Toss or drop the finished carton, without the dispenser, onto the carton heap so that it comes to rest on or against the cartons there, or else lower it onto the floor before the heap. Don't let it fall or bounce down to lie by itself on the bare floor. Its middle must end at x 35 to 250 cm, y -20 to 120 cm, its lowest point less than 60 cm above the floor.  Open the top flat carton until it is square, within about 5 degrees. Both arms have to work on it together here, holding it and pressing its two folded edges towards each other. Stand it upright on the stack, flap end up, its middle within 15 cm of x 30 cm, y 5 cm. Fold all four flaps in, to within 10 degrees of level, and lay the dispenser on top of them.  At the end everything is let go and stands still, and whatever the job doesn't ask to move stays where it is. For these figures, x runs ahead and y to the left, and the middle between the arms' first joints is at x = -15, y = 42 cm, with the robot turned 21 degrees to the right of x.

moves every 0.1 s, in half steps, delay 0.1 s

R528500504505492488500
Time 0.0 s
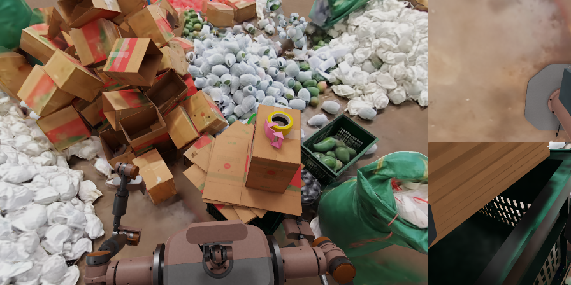C556 R600825362493538592595532494078e621780214 L390824383499600500600501508078e387803321

R555504508510482473500
R569506511512478467500
R569504511514480467500
R563502511514480467500
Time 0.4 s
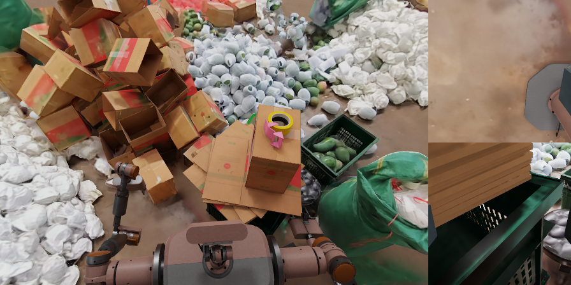C556 R611824365490531595599516506078e639775218 L390824383499600500600501508078e387803321

R559500512511478465500
R553494516511478465500
R550488520512478467500
R544482525514478467500
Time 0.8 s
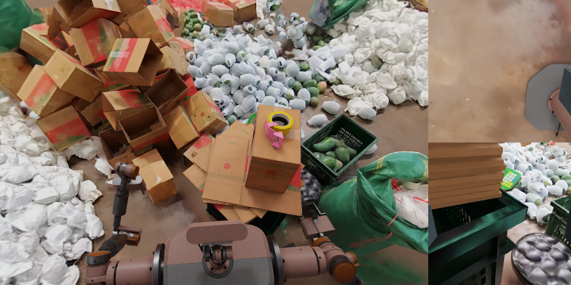C556 R622822368483525595598492520078e657766226 L390824383499600500600501508078e387803321

R538478527514478467500
R532474528514480467500
R528470530514478467500
R526468532512478469500
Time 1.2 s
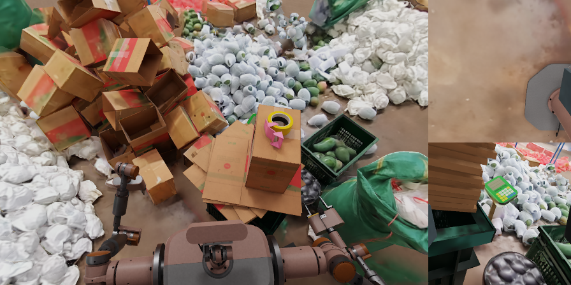C556 R629816373474520594589468532078e670758235 L390824383499600500600501508078e387803321

R525468534512478467500
R525468534514480467500
R525466534514480467500
R521468539514480467500
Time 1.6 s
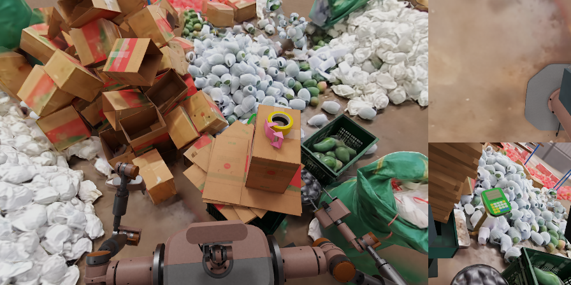C556 R634809380464517592575446539078e679749245 L390824383499600500600501508078e387803321

R519470541516478469500
R515470545516480469500
R512472549516482467500
R506474554518482467494
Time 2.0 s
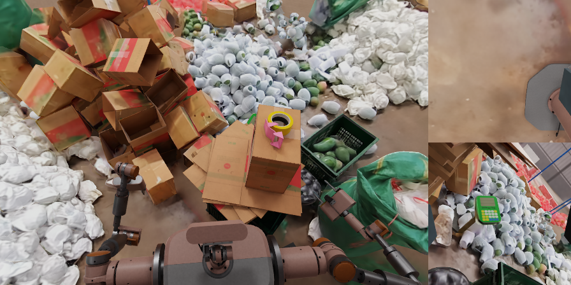C556 R637802387455517588555428542078e685743255 L390824383499600500600501508078e387803321

R504476558518482467494
R499478562518484469493
R493478567520484468495
R487482571522486468492
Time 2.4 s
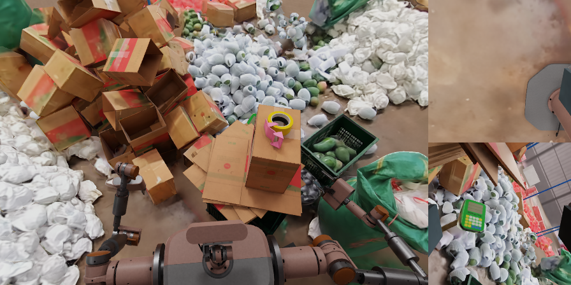C556 R636797399448516584532413537070e688743266 L390824383499600500600501508078e387803321

R485486573522488470493
R490490553514492479500
R490490551515492481492
R488492553514492479492
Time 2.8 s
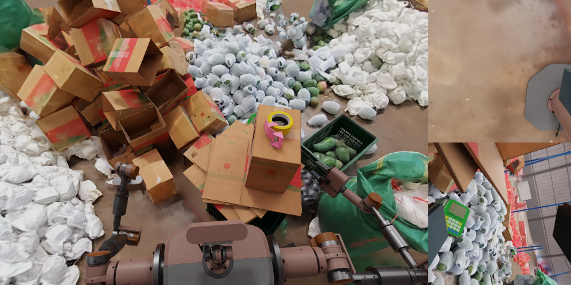C556 R632794411443515581514405528062e688751275 L390824383499600500600501508078e387803321

R488492553515492481500
R496494532509496487500
R498498526507498489493
R498498526507496489493
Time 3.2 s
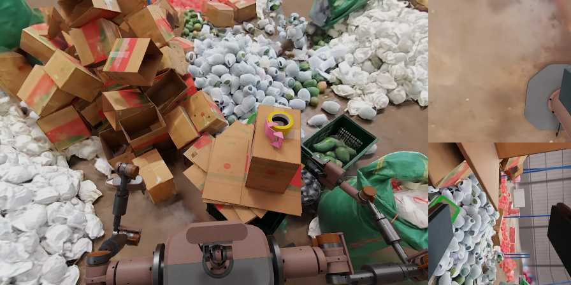C556 R630793419441515579502402520055e686758282 L390824383499600500600501508078e387803321

R496498526507496489500
R500498524507498491500
R499500518505498492500
R501500516504500494500
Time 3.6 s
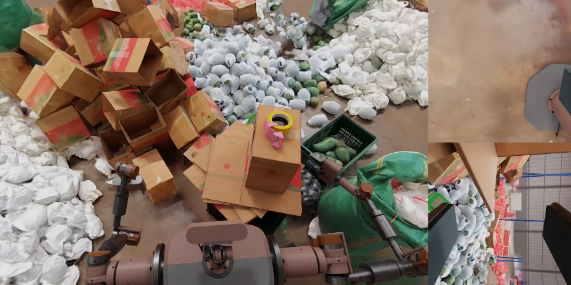C556 R629792424440515579496401516051e685761285 L390824383499600500600501508078e387803321

R503500514504500494500
R503502514504500494500
R503502514
R501500512502498496500
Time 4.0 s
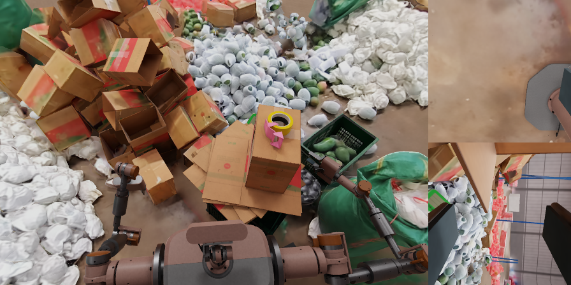C556 R628792426440515578493401513051e685763287 L390824383499600500600501508078e387803321

R503502508
R506502504
R506504502
R506504502
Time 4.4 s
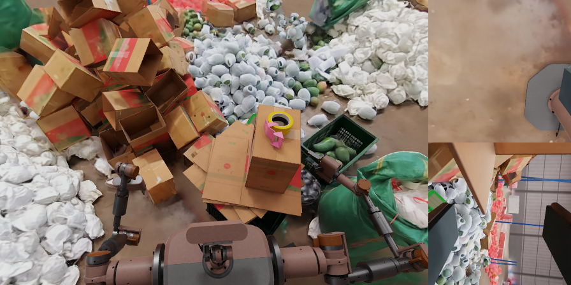C556 R627792427439515578492401513051e684764289 L390824383499600500600501508078e387803321

R506502502
R506502502
R504502500
hold
R489516513504500502480
R474530524506500504480
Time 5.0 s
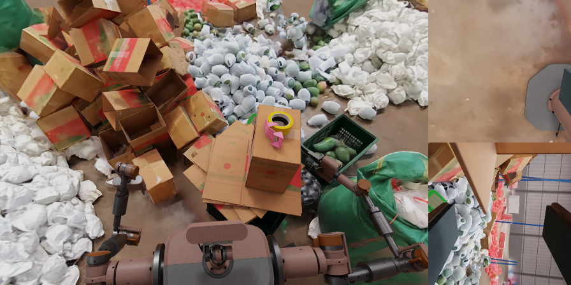C556 R627792428439515578491401512045e684765289 L390824383499600500600501508078e387803321

R468522528504498506491
R470510528502496504500
R474504530502494502500
R476500530502494502500
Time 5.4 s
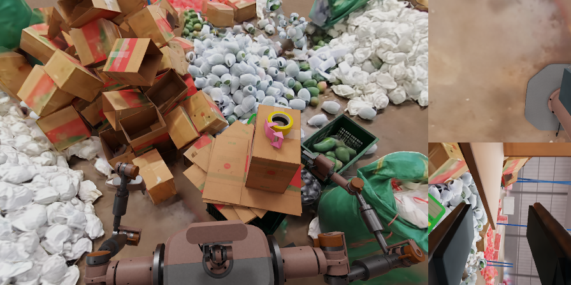C556 R622796433437511577493401509032e680773294 L390824383499600500600501508078e387803321

R485498517504496504484
R496496504506500506484
R502496498507500508478
R502498498507500508483
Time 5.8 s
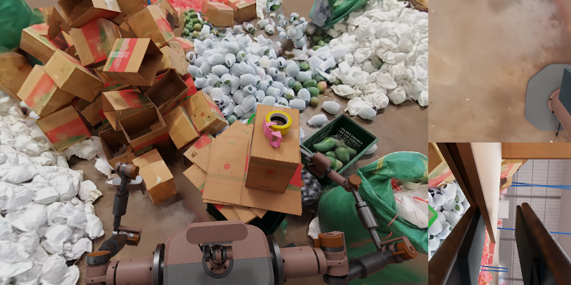C556 R620796436436507576495400505011e677777298 L390824383499600500600501508078e387803321

R500498500504500506500
hold
R506498479
R513498459
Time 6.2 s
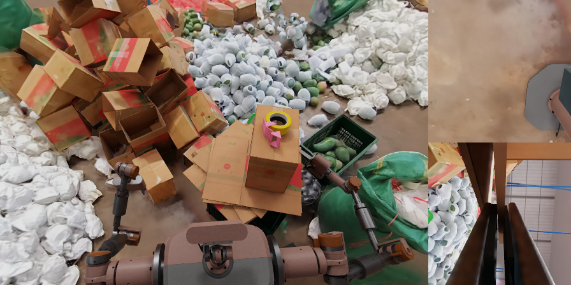C556 R620797435435504576496400502003e675779296 L390824383499600500600501508078e387803321

R516496451
R516498449
R514498445
R510498441
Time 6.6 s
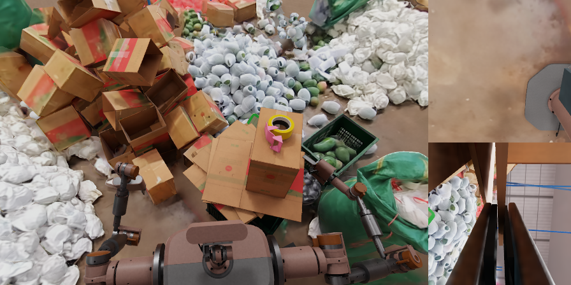C556 R623796426436503577496400501003e678776288 L390824383499600500600501508078e387803321

R507498439
R505498437
R501498434
R499498432
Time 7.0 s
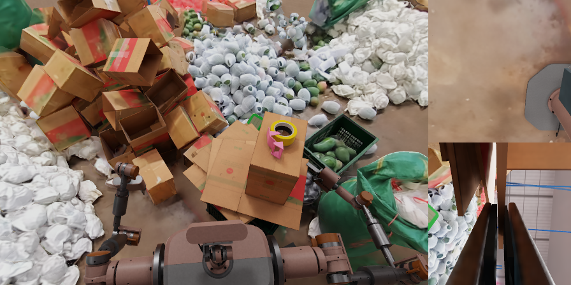C556 R625796414436503577496400501003e681770278 L390824383499600500600501508078e387803321

R499500432
R499500432
R499498436
R498498446
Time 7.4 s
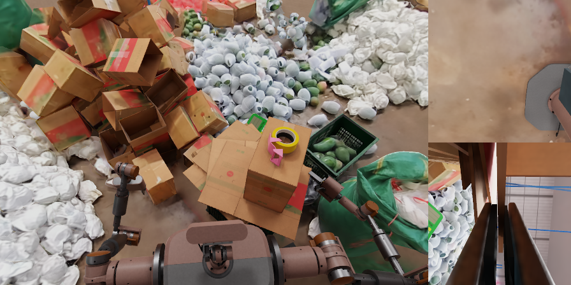C556 R626796401436503577496400501003e682763267 L390824383499600500600501508078e387803321

R499498458
R498498474
R498498480
R498498478
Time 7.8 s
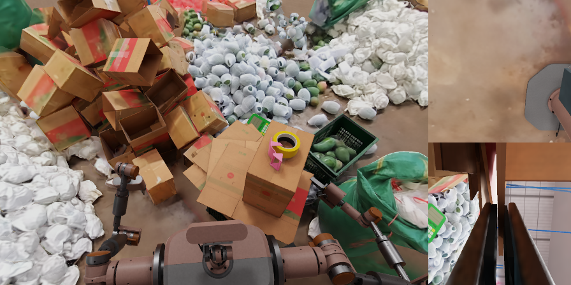C556 R626796394436504577496400502003e682759261 L390824383499600500600501508078e387803321

R498498478
R499498482
R497498486
R497498486
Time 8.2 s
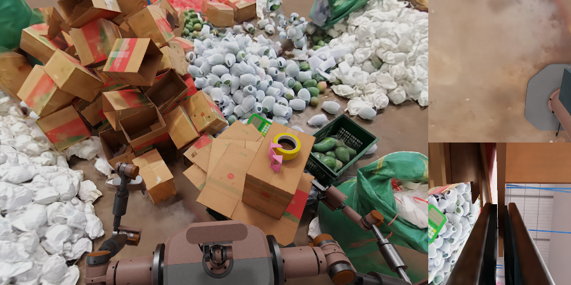C556 R626796390436504577496400502003e682758258 L390824383499600500600501508078e387803321

R497498486
R499498486
R499498488
R498498494
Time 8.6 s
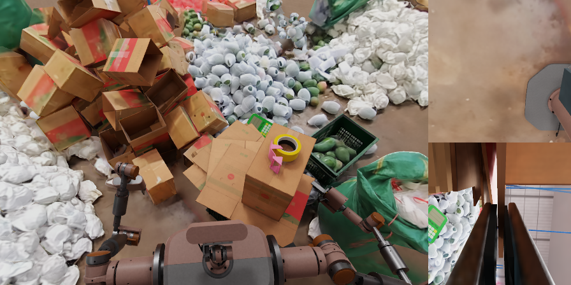C556 R626796387436504577496400502003e681757256 L390824383499600500600501508078e387803321

R498496498
hold
hold
R497500488
R496502478
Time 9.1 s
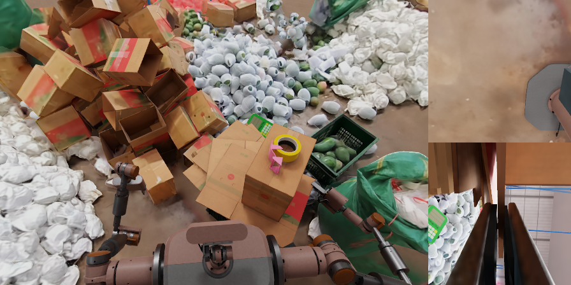C556 R626796387436504577496400502003e681756255 L390824383499600500600501508078e387803321

R496504472
R494504472
R495504482498500502517
R497502492498500502517
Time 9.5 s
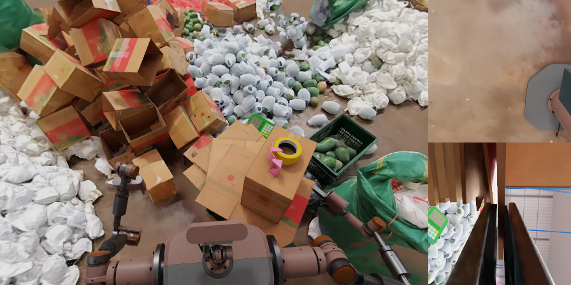C556 R625797382436503577497400502008e680755252 L390824383499600500600501508078e387803321

R500500498500500500507
hold
hold
hold
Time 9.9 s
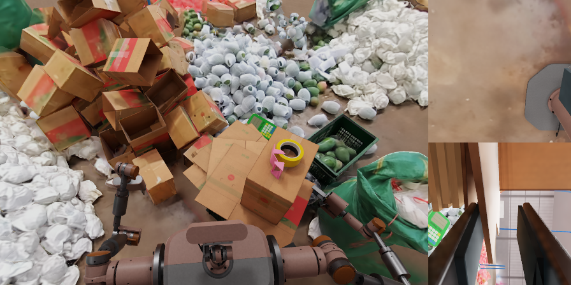C556 R625797381436503577498400503020e680755251 L390824383499600500600501508078e387803321

R519498481500500498510
R535494461500500498510
R540472475490488503509
R540448497480476505506
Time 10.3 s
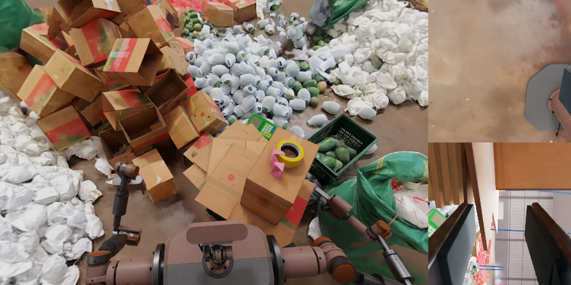C556 R628795377434504575499400504031e681750251 L390824383499600500600501508078e387803321

R533434518478470504505
R528434526476470504500
R526436528476468504500
R526434528478468504500
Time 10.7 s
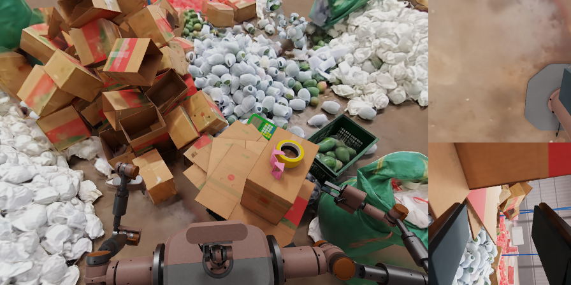C556 R635782379420511559502402521038e688731265 L390824383499600500600501508078e387803321

R526434526478470506506
R526432528476470506506
R522430526474470504505
R518428525474472504500
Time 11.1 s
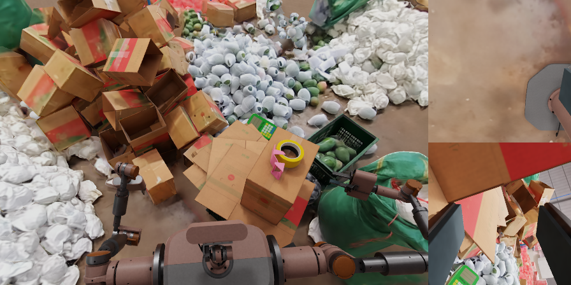C556 R640768384408515537501408539044e691720284 L390824383499600500600501508078e387803321

R509424519474474506500
R503422518470476504500
R489418511468482502505
R478414504466486503505
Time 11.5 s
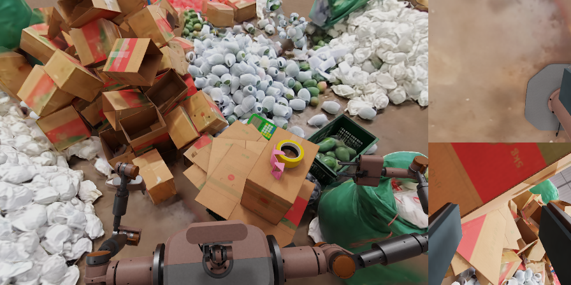C556 R641753387403517517496420559048e689711301 L390824383499600500600501508078e387803321

R461412493466492501500
R451414488466496499500
R438416477468502496500
R430420471467508492500
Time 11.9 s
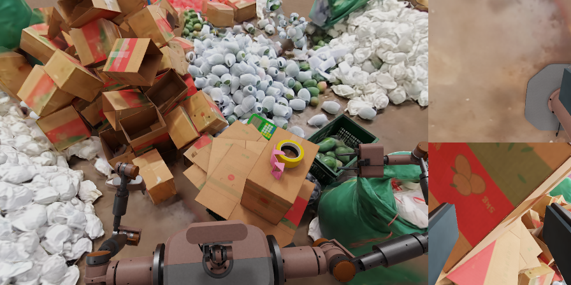C556 R633736385402520507494440580051e688707301 L390824383499600500600501508078e387803321

R421424464471512490500
R419430462473514490500
R415432460473516490500
R415434458473516488500
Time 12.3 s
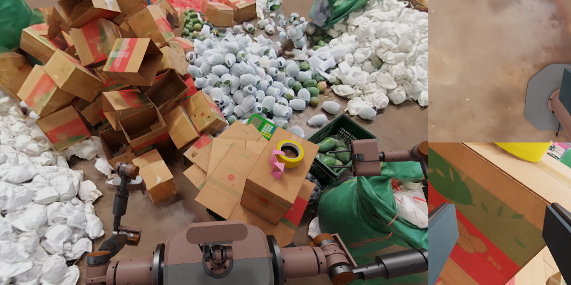C556 R617721378405528510499463593051e690710290 L390824383499600500600501508078e387803321

R415434458475516488500
R415436460473516488500
R415436460473516488500
R415438458471516486500
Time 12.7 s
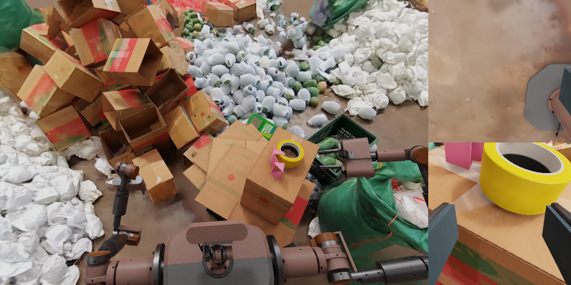C556 R599708370409538514510486599051e689706285 L390824383499600500600501508078e387803321

R415438458471516486500
R415436460471516486500
R450462478483510491500
R483488493
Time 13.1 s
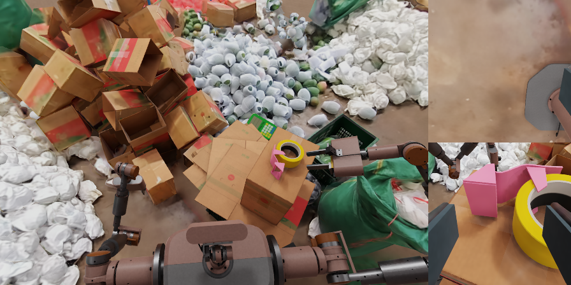C556 R583696363414549515521506598051e683689283 L390824383499600500600501508078e387803321

hold
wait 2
R482522495502500502500
R461546491
R463544489502502500500
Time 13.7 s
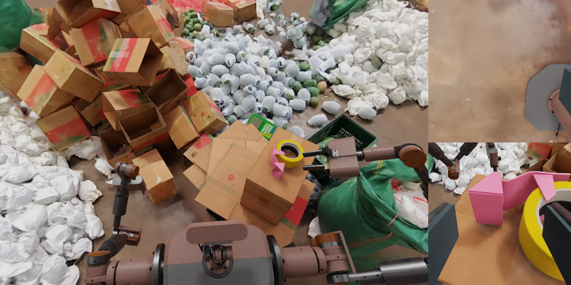C556 R579698362414549516522506597051e682686282 L390824383499600500600501508078e387803321

R461542491
R455548491504502502500
R465540491
R468532496
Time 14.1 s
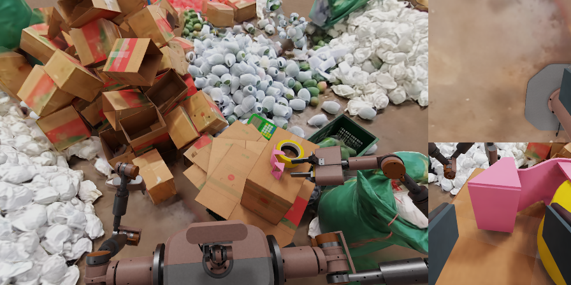C556 R571707360414549518523505597051e683687282 L390824383499600500600501508078e387803321

R460532503
R456534505
R458530507
R476516506500500500479
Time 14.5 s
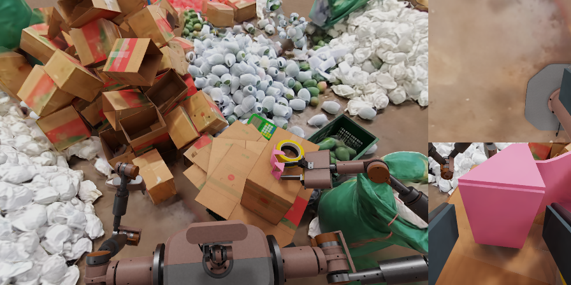C556 R564713361414548519523504597051e681684284 L390824383499600500600501508078e387803321

R492506501500500500479
R498500500500500500492
R500500500500500500492
R500500500500500500492
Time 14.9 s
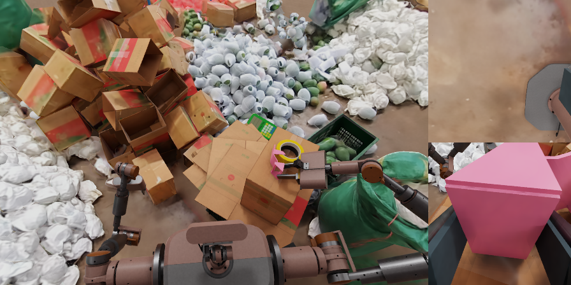C556 R562714361414548518523504597039e680682285 L390824383499600500600501508078e387803321

R500500500500500500472
hold
hold
hold
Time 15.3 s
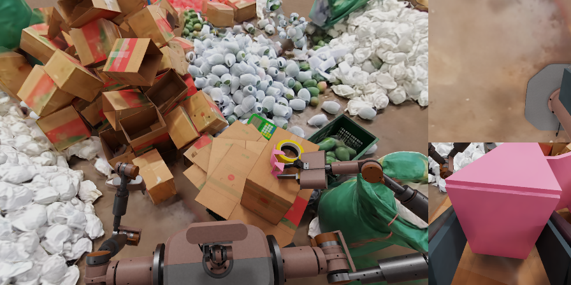C556 R562714361414548518523504597039e680682285 L390824383499600500600501508078e387803321

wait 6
R500478500
R500456500
R502446500
R502444500e483472487
R500466500e487480491
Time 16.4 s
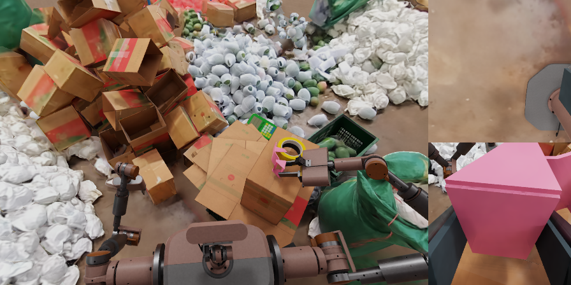C556 R562708360414549517523506597039e679680285 L390824383499600500600501508078e387803321

R500488502
hold
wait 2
R520498525
R540500545500498500490
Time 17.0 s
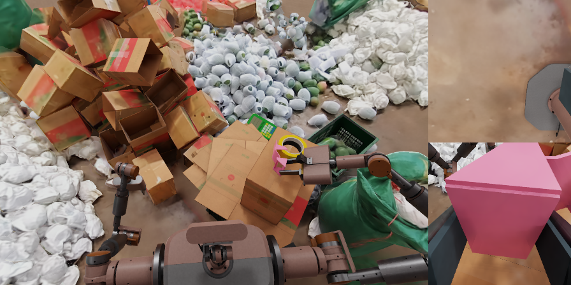C556 R562705361415549518523505597039e677677284 L390824383499600500600501508078e387803321

R548500557
R533502540498498500490
R533502540
R542502549
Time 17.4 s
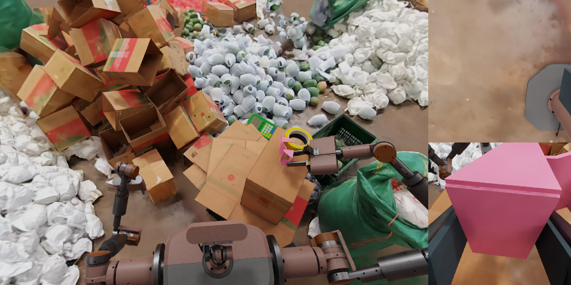C556 R570705370414549516521505598039e678678289 L390824383499600500600501508078e387803321

R548502557498498500490
R533500540
R533500540
R540502547500498500490
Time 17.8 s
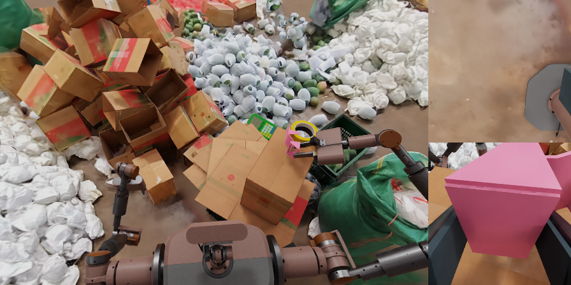C556 R578705380414549515520505598039e678679295 L390824383499600500600501508078e387803321

R546500557498498500490
R533502540
R533502540
R540502547500496500490
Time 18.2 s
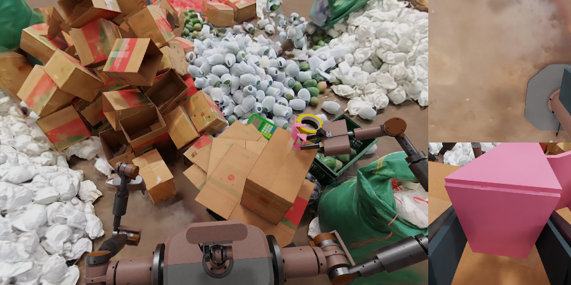C556 R586706388414549514519506598038e677679301 L390824383499600500600501508078e387803321

R546500557
R533500540
R533504538498498500490
R540504547e479490546
